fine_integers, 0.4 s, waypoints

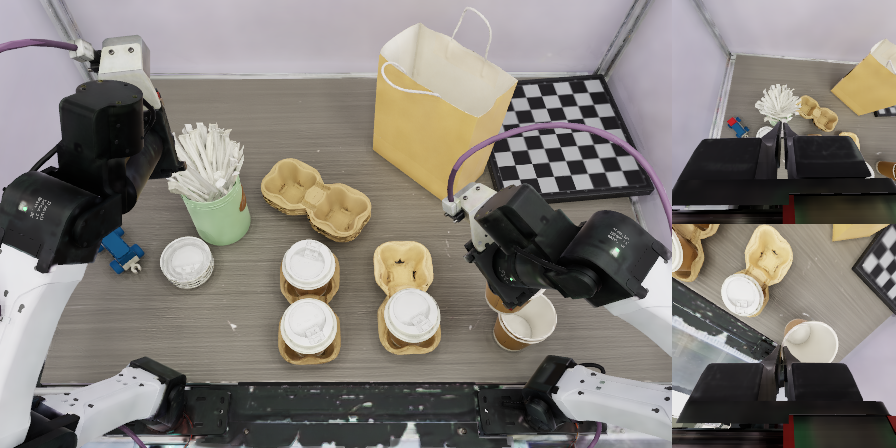R 132 -198 230, 42 20 -89, 61 -78 12, 4. L 271 246 389, 90 1 -43, 5 -100 7, 4. Camera -176 23 951, 49 0 -87, 0 -100 -1
13202,-19788,22965,-28321,-10194,-7365,399,27089,24554,38917,26277,1225,16521,410

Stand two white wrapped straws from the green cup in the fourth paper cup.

17105,-13314,23677,-28553,-9692,-8114,72,25735,25194,43111,26758,1382,16397,284
